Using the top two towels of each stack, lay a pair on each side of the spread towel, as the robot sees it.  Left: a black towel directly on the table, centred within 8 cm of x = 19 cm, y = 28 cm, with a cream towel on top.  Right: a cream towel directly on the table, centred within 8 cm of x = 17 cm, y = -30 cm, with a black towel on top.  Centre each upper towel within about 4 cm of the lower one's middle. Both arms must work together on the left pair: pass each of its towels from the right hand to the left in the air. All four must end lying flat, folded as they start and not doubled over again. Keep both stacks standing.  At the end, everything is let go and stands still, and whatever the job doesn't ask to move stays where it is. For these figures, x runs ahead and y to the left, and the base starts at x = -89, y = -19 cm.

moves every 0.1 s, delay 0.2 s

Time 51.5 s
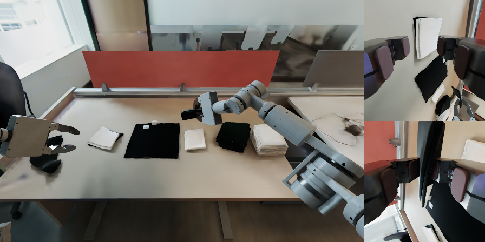C538 R520649466476557578517582445017e600594319 L360656410525571566523429567066e355631277 E500537

R501533479497500499500
R502531473496499499500
R502528468495499498500
R503528470494500498500
R501530472493500498500
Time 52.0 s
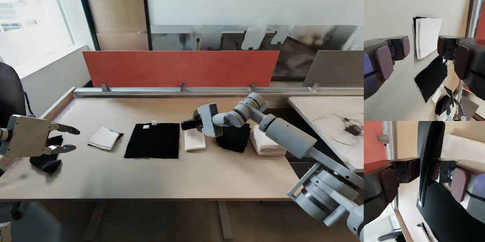C538 R520663456476561576518579442017e604602316 L360656410525571566524429567066e355631278 E500537

R502528478494500498500
R501525484496500499500
R500523488497500499500
R500522490497500499500
R500509495499500500513
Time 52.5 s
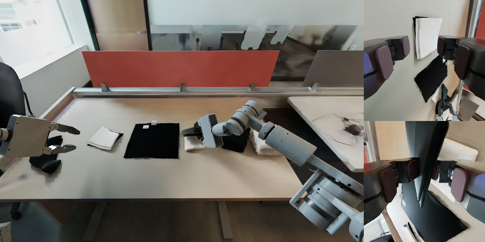C538 R521676445478569569520573434017e606606314 L360656410525571566523429567066e354631277 E500537

R500497498500500500513
R501493496500500500514
R502494493500500500508
R505496487
R506497483
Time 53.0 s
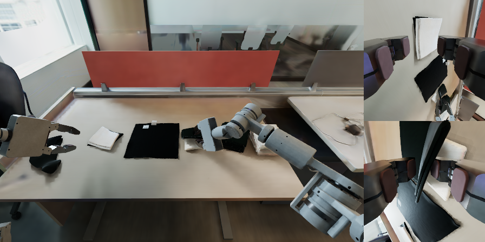C538 R521679441479570568520571433038e607608312 L360656410525571566523429567066e354631277 E500537

R508497477500500500505
R509494473500500500505
R509482476500500500508
R507470480500500500508
R511466480500500500510
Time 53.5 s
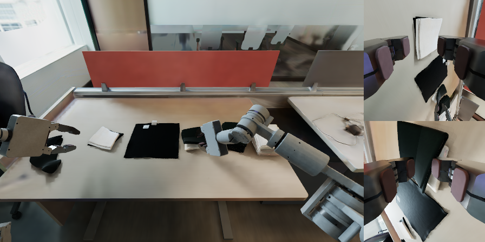C538 R525676430479570568520571433045e615611310 L360656410525571566524429567066e354631277 E500537

R516464479500500500507
R529472474501500500507
R539480470
R541488471500500500505
R537490473
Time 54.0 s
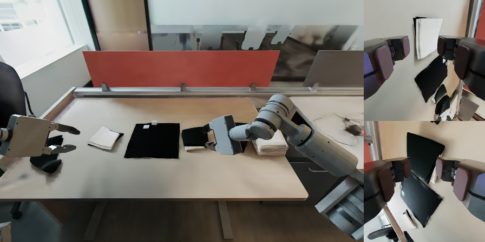C538 R534660417479570568521571433061e626609308 L360656410525571566524429567066e355631278 E500537

R528492480
R521495486e513507488
R510497493e503507493
R502500498
hold
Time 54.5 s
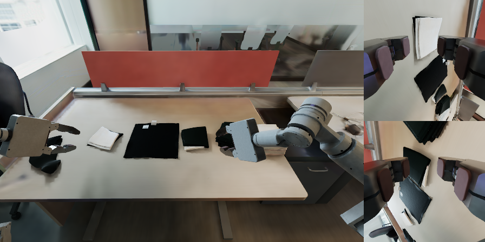C538 R549656407479570568520571433065e640611301 L360656410525571566524429567066e354631278 E500537

hold
hold
hold
hold
hold
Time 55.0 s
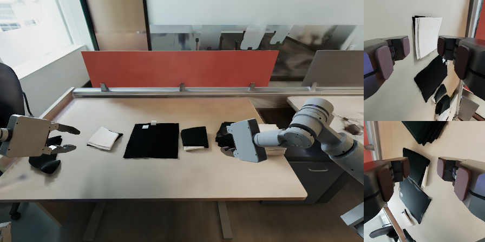C538 R549656406479570568520571433065e640612300 L360656410525571566524429567066e354631278 E500537

hold
hold
hold
hold
hold
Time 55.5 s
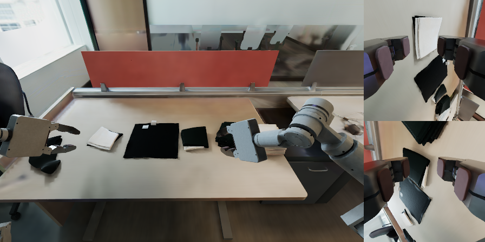C538 R549656406479570568520571433065e640612300 L360656410525571566524429567066e354631278 E500537

hold
hold
hold
hold
hold
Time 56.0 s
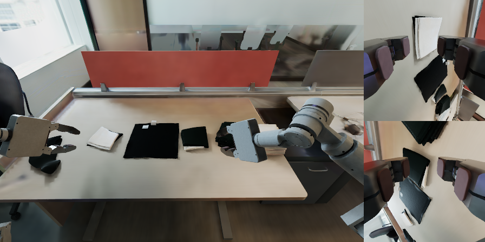C538 R549656406479570568520571433065e640612300 L360656410525571566524429567066e354631278 E500537

done
